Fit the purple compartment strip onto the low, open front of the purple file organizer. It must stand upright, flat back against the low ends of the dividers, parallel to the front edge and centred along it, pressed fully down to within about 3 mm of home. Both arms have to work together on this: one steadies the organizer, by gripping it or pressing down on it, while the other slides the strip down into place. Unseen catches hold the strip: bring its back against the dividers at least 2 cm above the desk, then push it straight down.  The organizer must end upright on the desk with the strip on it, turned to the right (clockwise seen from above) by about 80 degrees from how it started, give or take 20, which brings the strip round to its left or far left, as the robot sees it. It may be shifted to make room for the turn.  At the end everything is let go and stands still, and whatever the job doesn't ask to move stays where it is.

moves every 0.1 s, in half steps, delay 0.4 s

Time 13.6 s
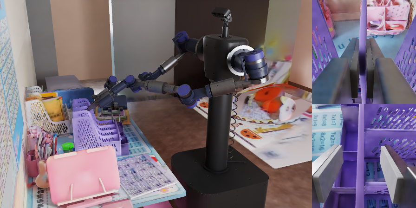C520 R440688691514564424402496479036e495658804 L398660666418553479475501597005e541625644

R482494617
R506492615510500501500 L502500505500502500497e496494482
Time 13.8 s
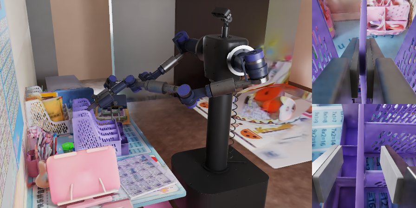C520 R438687696514564424402496479036e494658808 L398660666418553479475501597005e541625644

R529486612518498502500 L506500508500506500497e497498473
R552482601522498504500 L512500515500512500497
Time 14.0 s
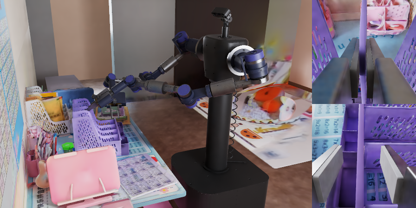C520 R436686707514564424402497479036e494660815 L398660666418553479475501597005e541625644

R565482593527498503500e515514548 L517500523498518499497
R573482587528496504500e514510539 L526502535500526500497
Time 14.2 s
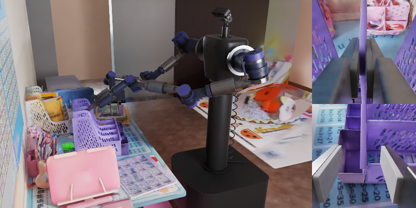C520 R435686719514565425402497479036e494662823 L399660666418553479476501597005e541625643

R576480586526498505500 L532502543500530500497
R563484573521498505500 L532504541500532500497
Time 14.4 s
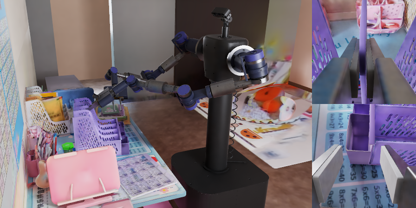C520 R439683730514570430403497478036e494663830 L400660669417553482479500598005e541626640

R550488558518498504500 L530502540500534500497e512518443
R532492537512498502500 L528502535500532500497e508510446
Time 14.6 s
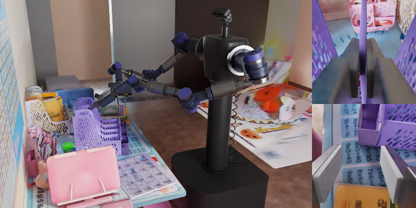C520 R447681740514577437403499477036e495664835 L402660672416553488487501599005e542629636

R517496523506498500500 L527502533500532500497
R507498509 L525502532500532500497
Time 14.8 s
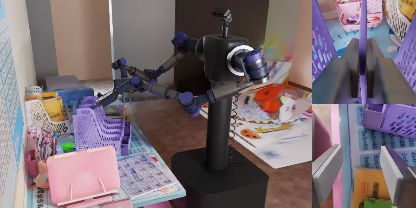C520 R456678750513583446403499476036e496664840 L406660678415553501502501600005e544633628

L523500531501532498497
L522500529500532500497
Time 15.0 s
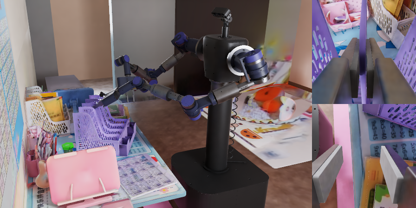C520 R460677754512586450403499475036e497664842 L409660682416553511514501599005e545635623

L522500527502532501497
L521500524500532500497
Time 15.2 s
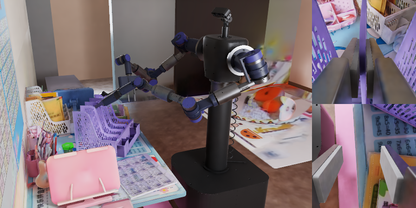C520 R460677755513586451403500475036e496664843 L411660685417553519524501597005e546635619

L520500522501532498497
L519500519501532498497
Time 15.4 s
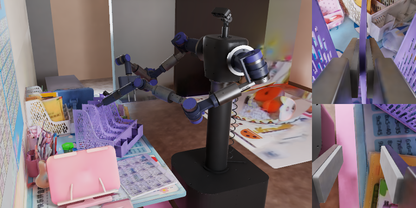C520 R460677755513586451403500475036e496664843 L413660689421553529535501594005e546635615

L517498517503530499497e494488492
L516498514502532501497e494490500
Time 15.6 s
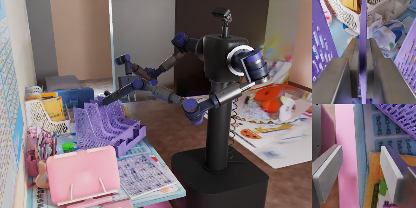C520 R460677755513586451403500475036e496664843 L416660692425553539546500589005e546634612

L516500514501532498497
L516498514500532500497
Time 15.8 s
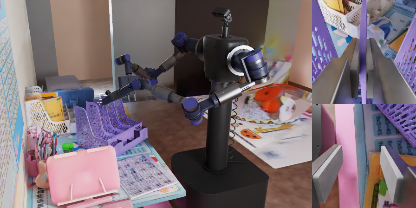C520 R460677755513586451403500475036e496664843 L418660695431553548558501582005e546632609

L516496514503532499497
L515498512501530498497
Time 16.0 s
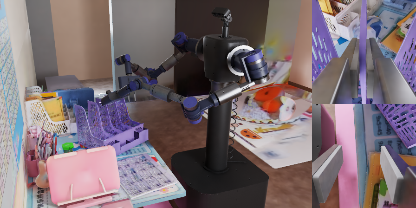C520 R460677755513586451403500475036e496664843 L420660696437553556567501575005e545630608

L513498511501528498497
L509498510501522498497
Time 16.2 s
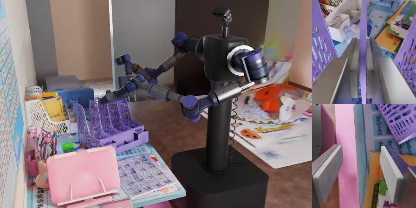C520 R460677755513586451403500475036e496664843 L421660697444553563575502566005e544629609

L510498508501518498497
L506496506502512501497
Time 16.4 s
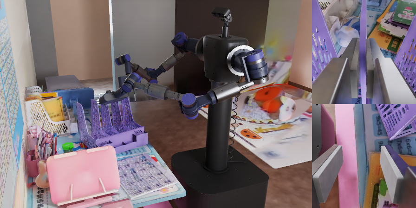C520 R460677755513586451403500475036e496664843 L423660698454553571584501554005e542625613

L505498504502506501497
hold
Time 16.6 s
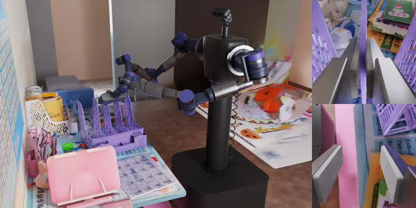C520 R460677755513586451403500475036e496664843 L424660698459553574588501548005e540623616

hold
hold
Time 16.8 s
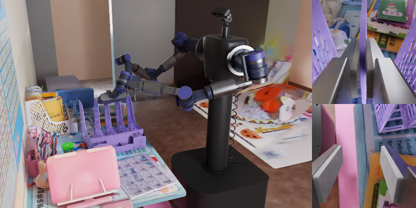C520 R460677755513586451403500475036e496664843 L425660699463553576590501543005e539620619

hold
L500500500500502500537
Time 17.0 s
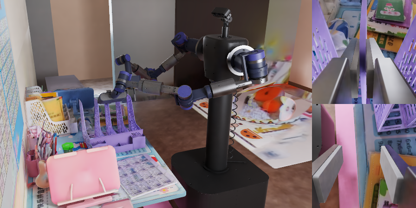C520 R460677755513586451403500475036e496664843 L425660699464553577591501541005e538619620

L500500500500500500537
L500500500498500499522
hold
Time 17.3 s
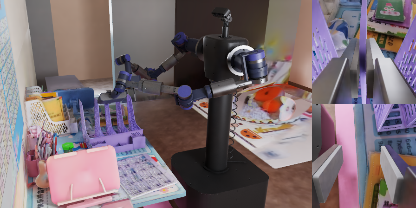C520 R460677755513586451403500475036e496664843 L425660699464553577591501541005e538619620

hold
hold
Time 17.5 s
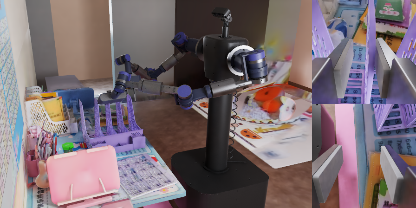C520 R460677755513586451403500475036e496664843 L426661700465553577591500541030e538619620

hold
L503490492496500499500
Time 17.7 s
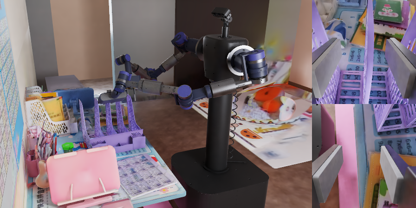C520 R460677755513586451403500475036e496664843 L426660700465553577591499541041e538619620

L505478485492500497500
L515460469483500494500
